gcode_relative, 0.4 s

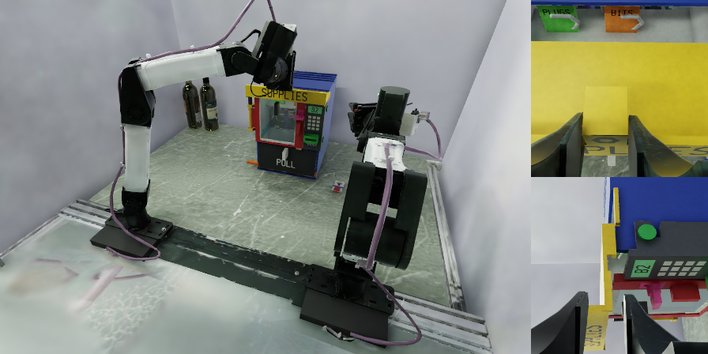R 339 -232 325, 97 25 -6, -5 -7 -100, 18. L 361 -23 369, 97 2 -24, 2 -100 0, 24. Camera -447 -266 627, 77 29 -58, 35 -94 0

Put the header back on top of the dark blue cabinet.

T1 G91 G1 X0.0 Y0.0 Z0.0 A0.0 B0.0 C0.0 S17.3
T2 G91 G1 X0.3 Y0.3 Z-0.2 A0.4 B0.4 C0.0 S0.0
